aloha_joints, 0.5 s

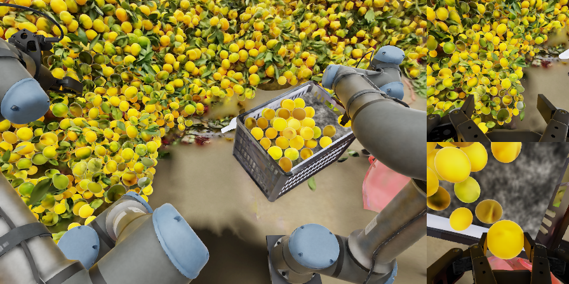R joints -106 -103 -101 -65 90 -63, 497 -599 343, 0 0 -100, 72 -69 0, 53. L joints -45 -55 -111 -84 70 40, 378 377 601, 47 -2 -88, 0 -100 2, 88. Camera -154 -26 1125, 57 -3 -82, -2 -100 2
[-0.793, -0.952, -1.937, -1.474, 1.221, 0.695, 1.00, -1.844, -1.800, -1.768, -1.143, 1.575, -1.097, 0.60]

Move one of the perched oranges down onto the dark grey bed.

[-0.793, -0.952, -1.937, -1.474, 1.221, 0.695, 1.00, -1.868, -1.857, -1.771, -1.085, 1.575, -1.121, 0.33]
